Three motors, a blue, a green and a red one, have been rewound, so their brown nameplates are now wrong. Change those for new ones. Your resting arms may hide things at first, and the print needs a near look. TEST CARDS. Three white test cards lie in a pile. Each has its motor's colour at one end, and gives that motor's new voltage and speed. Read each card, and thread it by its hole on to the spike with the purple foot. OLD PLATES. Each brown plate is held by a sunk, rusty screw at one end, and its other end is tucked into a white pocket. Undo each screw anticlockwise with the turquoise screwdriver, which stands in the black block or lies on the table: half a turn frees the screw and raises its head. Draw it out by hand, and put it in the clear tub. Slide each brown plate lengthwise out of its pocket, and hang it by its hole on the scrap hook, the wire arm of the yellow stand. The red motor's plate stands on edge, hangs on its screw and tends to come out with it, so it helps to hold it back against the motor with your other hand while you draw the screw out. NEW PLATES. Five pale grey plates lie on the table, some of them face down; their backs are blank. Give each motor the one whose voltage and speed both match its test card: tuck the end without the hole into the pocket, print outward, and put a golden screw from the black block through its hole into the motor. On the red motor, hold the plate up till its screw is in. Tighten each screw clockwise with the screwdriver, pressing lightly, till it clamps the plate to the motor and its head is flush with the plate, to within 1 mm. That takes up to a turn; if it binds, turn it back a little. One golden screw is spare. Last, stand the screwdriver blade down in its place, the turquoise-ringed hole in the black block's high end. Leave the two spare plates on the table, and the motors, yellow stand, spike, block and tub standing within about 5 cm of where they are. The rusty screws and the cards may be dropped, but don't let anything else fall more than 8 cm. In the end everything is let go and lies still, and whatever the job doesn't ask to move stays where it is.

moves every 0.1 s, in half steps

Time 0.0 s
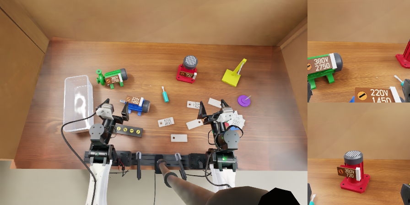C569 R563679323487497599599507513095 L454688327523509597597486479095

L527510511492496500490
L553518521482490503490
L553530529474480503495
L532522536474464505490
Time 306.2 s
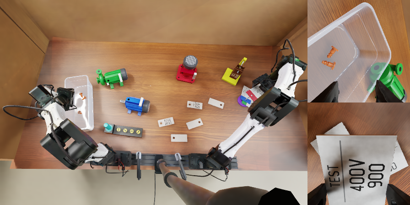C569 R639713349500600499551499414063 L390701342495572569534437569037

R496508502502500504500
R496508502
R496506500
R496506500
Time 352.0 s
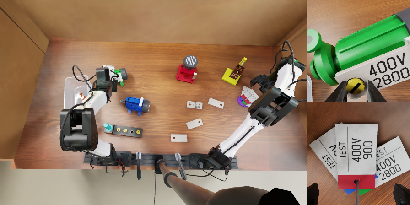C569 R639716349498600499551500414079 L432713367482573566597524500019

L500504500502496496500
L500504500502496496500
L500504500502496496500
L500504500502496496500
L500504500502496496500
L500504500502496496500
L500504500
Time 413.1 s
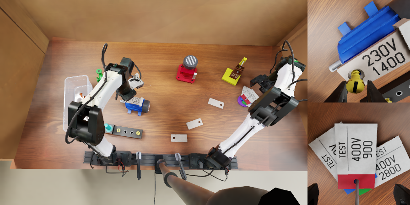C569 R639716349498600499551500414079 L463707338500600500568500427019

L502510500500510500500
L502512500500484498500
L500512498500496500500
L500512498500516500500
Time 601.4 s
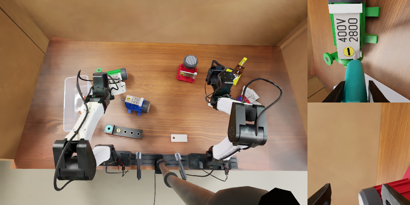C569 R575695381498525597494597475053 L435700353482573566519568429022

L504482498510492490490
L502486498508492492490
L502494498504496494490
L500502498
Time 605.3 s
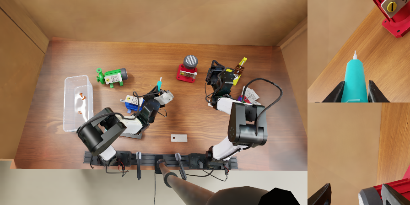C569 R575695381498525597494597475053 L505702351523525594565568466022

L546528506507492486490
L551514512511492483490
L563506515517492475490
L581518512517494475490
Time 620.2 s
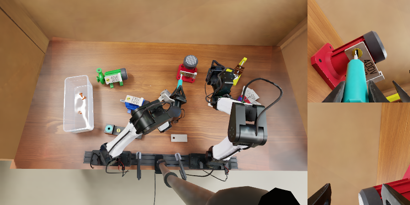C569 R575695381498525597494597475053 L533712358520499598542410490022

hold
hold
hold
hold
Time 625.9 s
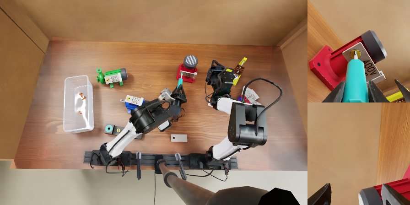C569 R575695381498525597494597475053 L533711359522498598554417486022

L498500506526504621490
L498500506528502629490
L498500504530502633490
L498500506531502635490
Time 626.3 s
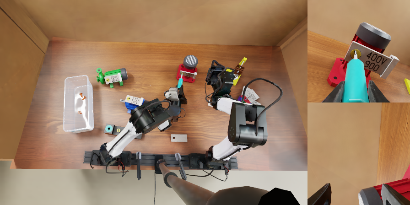C569 R575695381498525597494597475053 L533711360522498597590463478022

L498500506531502637490
L498500504523504599490
L498500504513504563490
L498500504508504542490
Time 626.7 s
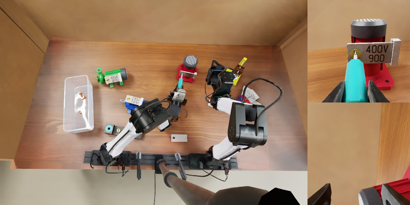C569 R575695381498525597494597475053 L533711360523498597597502477022

L498500504505504530490
L498500504503504524490
L498500504503506520490
L498500504503506518490
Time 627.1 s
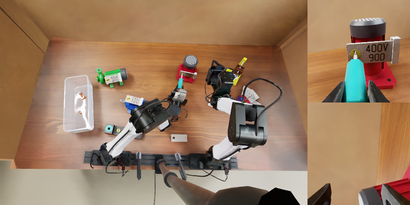C569 R575695381498525597494597475053 L533711360523498597597506477022

L498500504503506518490
L498500504503506518490
L498500504503506518490
L498500504503506518490
L498500504503506518490
L498500504503506518490
L498500504498506504490
L498500504496506492490
L496502504493506480490
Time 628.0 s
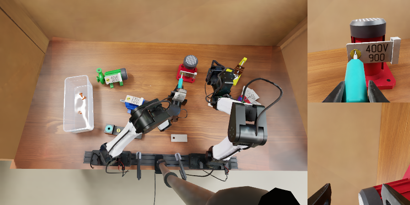C569 R575695381498525597494597475053 L533711360523498597597504477022

L496502504491506472490
L496502498491506478490
L496502492493506486490
L496502490496506494490
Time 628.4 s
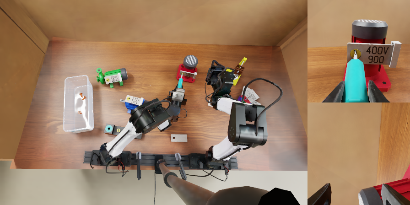C569 R575695381498525597494597475053 L533711360523498597597494477022

L495502484496506498490
L493502478
L493500480
L493496482
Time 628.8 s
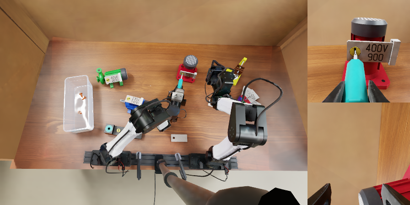C569 R575695381498525597494597475053 L533712359524499597597493476022

L493496482
L493496482
L493496482
L495496484
L499492488
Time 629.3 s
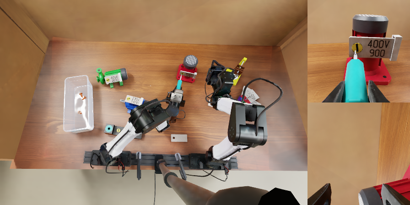C569 R575695381498525597494597475053 L532713358525500597597494475022

L500488494
L500492496
L502498496
hold
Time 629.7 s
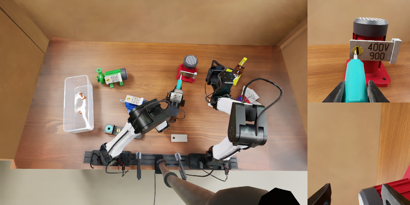C569 R575695381498525597494597475053 L532711358525500597597493475022

hold
hold
hold
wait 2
L485496475496502504490
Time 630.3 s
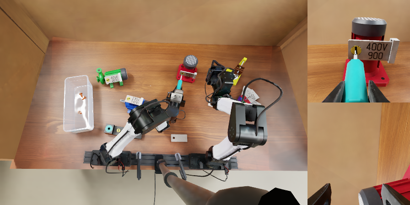C569 R575695381498525597494597475053 L532711357525500597597493475022

L470492451494504508490
L453478444489510513490
L442472453485512517490
L440466461485514517490
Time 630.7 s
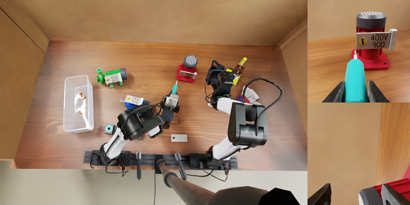C569 R575695381498525597494597475053 L523708347530510595595501470022

L444466461485516517490
L440472463483518519490
L438472467483516517490
L440468467483516515490
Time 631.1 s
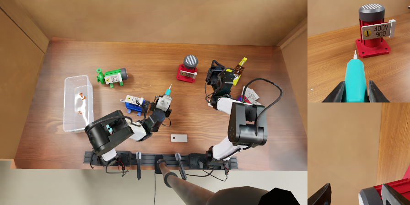C569 R575695381498525597494597475053 L513702339535524590592509462022

L442470465483518517490
L442470465485518517490
L444470463485518517490
L442472461483520519490
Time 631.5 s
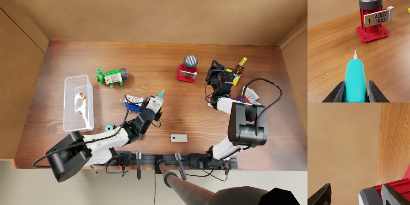C569 R575695381498525597494597475053 L501697331539539583587513453022

L444472463485520519490
L448466464485520519490
L452460464487522519490
L458444470489522515490
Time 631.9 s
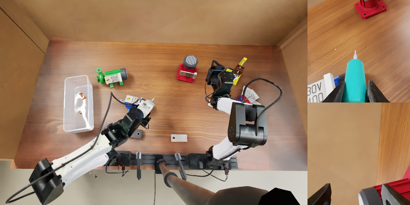C569 R575695381498525597494597475053 L489696323539555574581517444022

L459438472491524514490
L454444470487524517490
L461450472489524517490
L459460474487528519490
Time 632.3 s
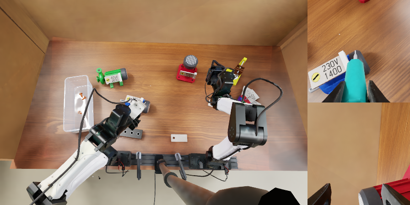C569 R575695381498525597494597475053 L478690316538566564575519436022

L451468472483532523490
L447482475479536527490
L451486478479540527490
L455494482479544527490
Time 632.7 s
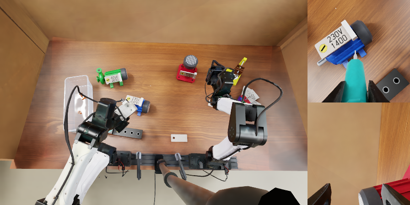C569 R575695381498525597494597475053 L465690310531582548565518427022

L453500484479544527490
L449500488481544529490
L445500491483544529490
L441502491481542531490
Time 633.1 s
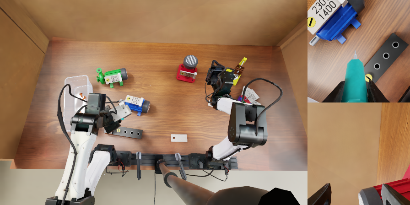C569 R575695381498525597494597475053 L456693305524593529550514415022

L437506491479542531490
L429508489478540533490
L427510488478536533490
L446504495485528525490
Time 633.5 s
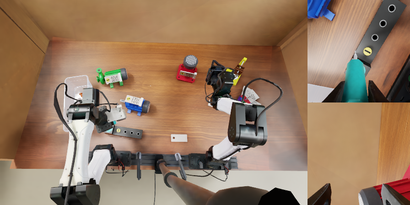C569 R575695381498525597494597475053 L446696302513598513534508406022

L450506496485524523490
L454508496485520521490
L454508496485518519490
L460506496487514517490
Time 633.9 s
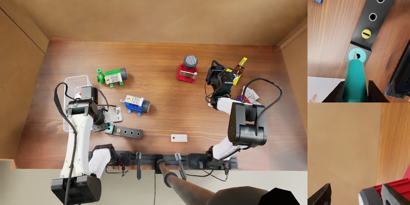C569 R575695381498525597494597475053 L440698301504600505524504403022

L472510497490510510490
L482514501492506506490
L488520501492504502490
L490524498492502502490
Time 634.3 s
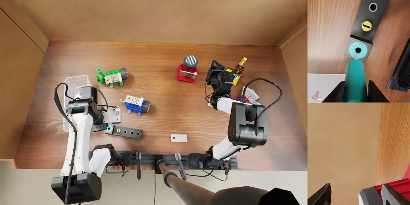C569 R575695381498525597494597475053 L438699301500600504521504402022

L490526496492502500490
L490526496492500500490
L492522496492500500490
L494516496492500500490
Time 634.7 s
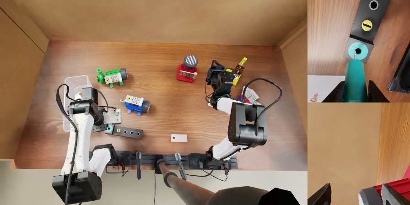C569 R575695381498525597494597475053 L438702301500600504520504402022

L494510498492500500490
L494510498492500498490
L496510498494500498490
L496508498494500498490
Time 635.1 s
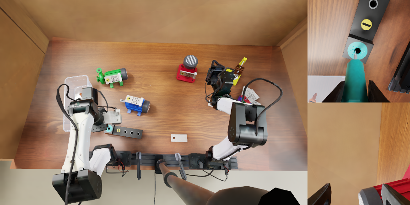C569 R575695381498525597494597475053 L437702301500600502520502402022

L498506498
L498504498
hold
hold
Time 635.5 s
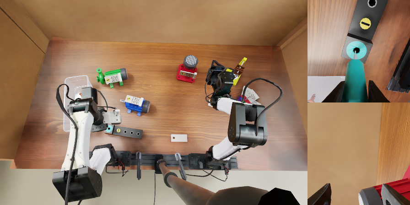C569 R575695381498525597494597475053 L437703300500600501520501402022

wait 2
L502502500
L504504500
L506506498
L506508498
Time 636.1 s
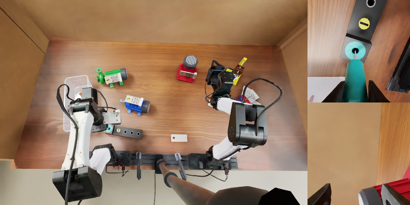C569 R575695381498525597494597475053 L437704300500600500520500402022

L506504500
L506500502
L504498504
L504498504
L504498502
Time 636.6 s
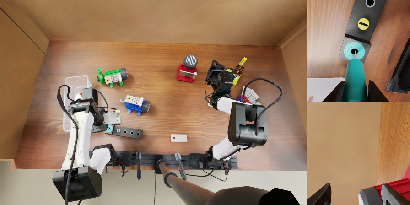C569 R575695381498525597494597475053 L437704300500600500520500402022

L504498502
L504498502
hold
hold
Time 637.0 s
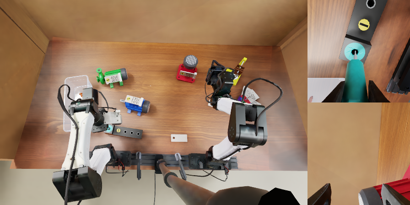C569 R575695381498525597494597475053 L437704300500600500521500402022

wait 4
L502500502
L502502502
L502506502
L500508500
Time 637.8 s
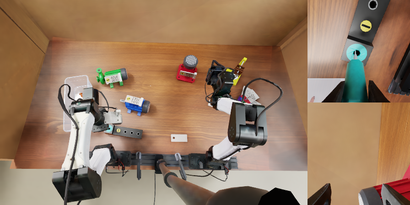C569 R575695381498525597494597475053 L437704301500600501521501402022

L500510498
L500510496
L500512496
L500512496
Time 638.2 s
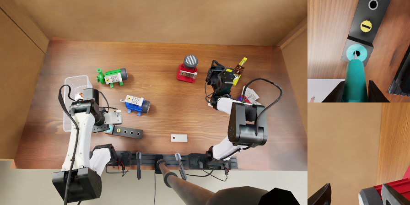C569 R575695381498525597494597475053 L438705300500600502521502402022

L500512496
L500512498
L500512498
L500512496
L500512496
L500512496
L500512498
L500512498
L500512496
L500510496
L500512498
L500510498
L499510488492500500490
L499508480490500500490
L499508478490500500490
L499508480490500500490
L499506484492500502490
L499506484492500502490
L497506484492500502490
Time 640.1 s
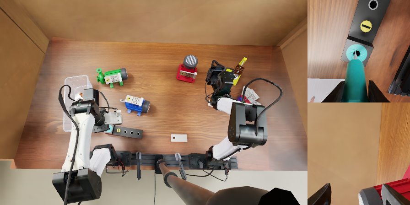C569 R575695381498525597494597475053 L438705300500600502521502402022

L497506484492500500490
L497504486492500500490
L498504492496500500490
L498506500502500500490
L498506502
L498508502
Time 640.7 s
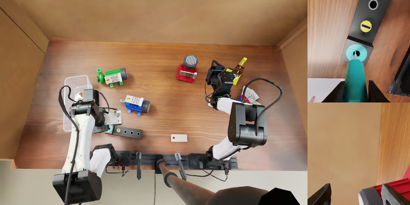C569 R575695381498525597494597475053 L438705300499600503521503402022

L498508502
L498510504
L498512502
L498510502
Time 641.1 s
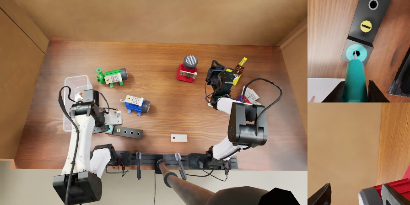C569 R575695381498525597494597475053 L438705300499600504521504402022

L498510502
L498510502
L498510502
L498510502
L498510502
L498510502
L498510502
L498510502
L498510502
L498510502
L498510502
L498510502
L498508498
L498506496
L498504494496500502490
L496502492
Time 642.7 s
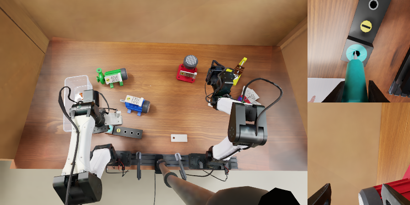C569 R575695381498525597494597475053 L438705300499600504521504402022

L496502494
L496502494
L496502494
L496502494
L498502494
L498502494
L498502496
L498502496
L498498504
L498494508
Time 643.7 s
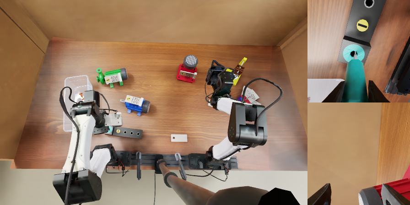C569 R575695381498525597494597475053 L437706298499600500521501402022

L498494508
L498494508
L498494508
L498494506
L498494506
L498500508502498498490
L496506510502496496490
L496514510502496496490
L498520506
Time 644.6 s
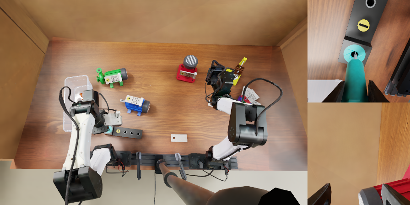C569 R575695381498525597494597475053 L437707299500600500522500403022

L500526504
L500528500
L500526500
L502524500
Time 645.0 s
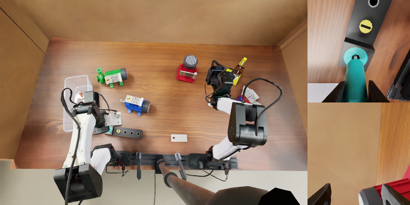C569 R575695381498525597494597475053 L437710299500600500522500403022

L502524500
L502524500
L502520500
L502514500
